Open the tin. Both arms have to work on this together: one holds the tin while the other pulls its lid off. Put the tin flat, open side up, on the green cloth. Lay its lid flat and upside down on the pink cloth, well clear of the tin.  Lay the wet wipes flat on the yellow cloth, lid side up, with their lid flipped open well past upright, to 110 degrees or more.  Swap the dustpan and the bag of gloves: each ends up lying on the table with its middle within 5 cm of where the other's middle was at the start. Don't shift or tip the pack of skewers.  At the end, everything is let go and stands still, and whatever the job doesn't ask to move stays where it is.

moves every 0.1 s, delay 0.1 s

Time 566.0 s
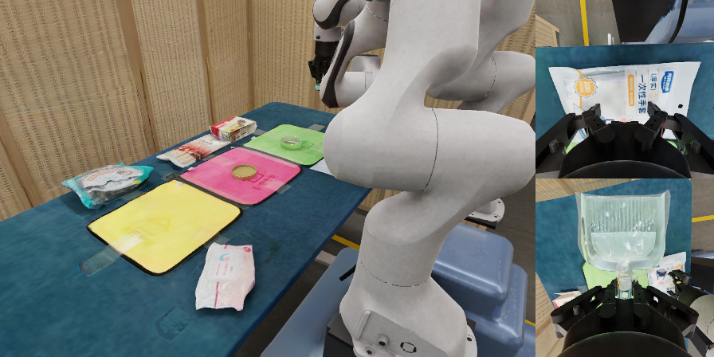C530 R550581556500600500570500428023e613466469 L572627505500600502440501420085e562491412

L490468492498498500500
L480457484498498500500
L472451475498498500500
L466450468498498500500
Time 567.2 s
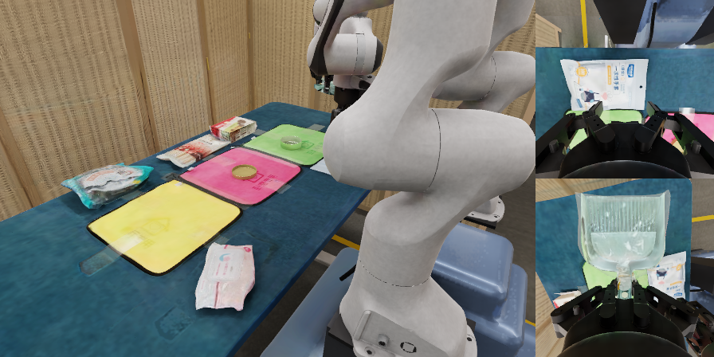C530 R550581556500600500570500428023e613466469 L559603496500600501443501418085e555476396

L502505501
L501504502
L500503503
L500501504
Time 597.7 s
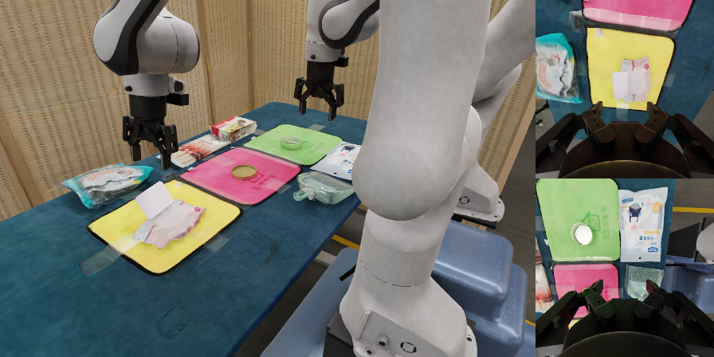C530 R537583486500600500581500442085e627467430 L434589422492599485587500451085e525470371

hold
hold
hold
hold
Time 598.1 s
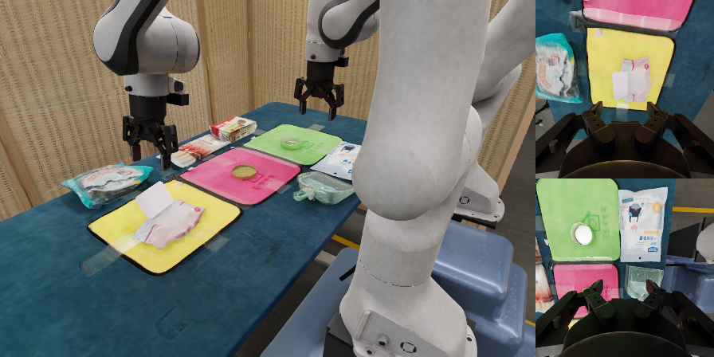C530 R537583486500600500581500442085e627467430 L434589422492599485587500451085e525470371

done
